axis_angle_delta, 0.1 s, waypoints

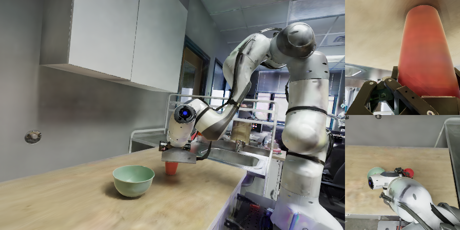R 510 42 97, 45 -64 -62, 82 57 0, 77. Camera 107 754 331, 52 -85 -5, -85 -52 12

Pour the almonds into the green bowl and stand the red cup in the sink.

position: -0.1 0.3 2.2; rotation: -1.00 0.02 -0.05 0.3; gripper: 3.7
